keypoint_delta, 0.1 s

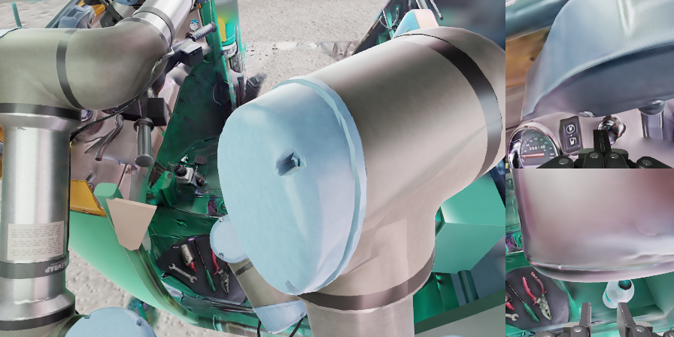R 2 740 452, 19 83 52, 94 0 -35, 26. L -489 513 905, -76 63 -15, 8 32 94, 0. Camera 840, -3 74 67, 100 5 0

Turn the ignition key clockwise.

R500500500504501498496501501 L516483502504514542500494465
